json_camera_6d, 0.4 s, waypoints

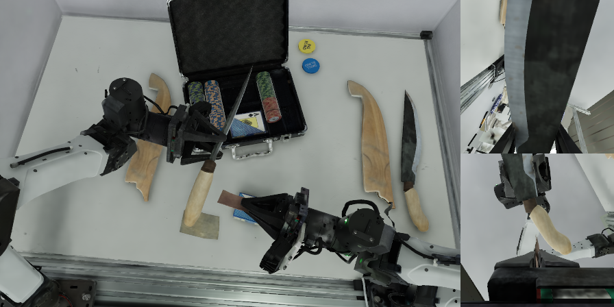R 32 89 605, -95 -30 6, -21 77 60, 4. L -25 -14 676, 96 28 -4, 17 -68 -71, 42. Camera 851, 0 -38 -92
{"right": {"position": [0.032, 0.089, 0.605], "rotation": [0.229, -0.560, 0.796, -0.210, 0.770, 0.602], "gripper": 0.004}, "left": {"position": [-0.025, -0.014, 0.676], "rotation": [0.227, -0.675, 0.702, 0.169, -0.683, -0.711], "gripper": 0.042}}

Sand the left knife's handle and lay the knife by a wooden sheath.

{"right": {"position": [0.039, 0.103, 0.621], "rotation": [-0.077, 0.318, 0.945, -0.289, 0.900, -0.326], "gripper": 0.000}, "left": {"position": [-0.025, -0.014, 0.676], "rotation": [0.227, -0.676, 0.701, 0.169, -0.682, -0.712], "gripper": 0.027}}
